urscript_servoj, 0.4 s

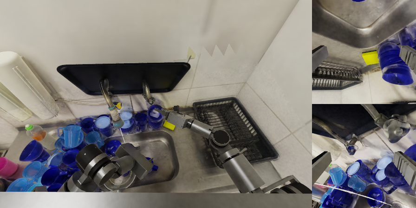R joints 121 -90 -114 -62 90 35 -35, 500 -24 401, 56 82 -10, 55 -46 -70, 67. L joints -90 -100 -45 109 15 -81 1, 331 51 273, 51 -30 -81, 63 77 12, 78. Torso joints 152. Base. Camera 81 -2 923, 66 0 -75, 1 -100 0
servoj([2.1197, -1.5746, -1.9851, -1.0809, 1.5740, 0.6152, -0.6109]) # right
rq_move(37) # right
servoj([-1.5735, -1.7534, -0.7858, 1.9032, 0.2623, -1.4071, 0.0126]) # left
rq_move(2) # left
set_torso([0.152])
set_base([0.000, 0.000, 0.0000])

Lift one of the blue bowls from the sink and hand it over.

rq_move(38) # right
rq_move(1) # left
set_base([0.001, -0.002, -0.0095])
